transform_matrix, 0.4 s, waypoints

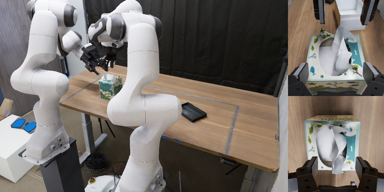R 521 252 217, 4 9 -99, -100 0 -4, 52. L 534 321 172, -1 -82 -57, -100 1 1, 74. Camera -606 -544 764, 79 38 -48, 44 -90 0
right matrix: -0.001 -0.999 0.040 0.521 -0.996 0.004 0.092 0.252 -0.092 -0.040 -0.995 0.217; gripper: 0.052
left matrix: 0.000 -1.000 -0.010 0.534 -0.572 0.008 -0.820 0.321 0.820 0.006 -0.572 0.172; gripper: 0.074

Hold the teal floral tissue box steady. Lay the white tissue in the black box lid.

right matrix: 0.003 -0.999 0.039 0.518 -0.996 0.000 0.094 0.252 -0.094 -0.040 -0.995 0.217
